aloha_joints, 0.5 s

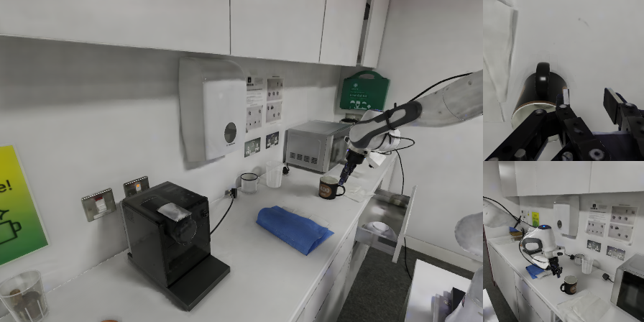R joints -76 -5 46 -130 17 138 -42, 499 -264 129, 25 0 -97, -1 100 0, 41. Camera 230 783 594, 60 -72 -35, -76 -64 0
[-1.333, -0.081, 0.800, -2.265, 0.295, 2.409, -0.727, 0.46]

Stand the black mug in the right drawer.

[-1.309, 0.115, 0.829, -2.086, 0.038, 2.371, -0.510, 0.45]
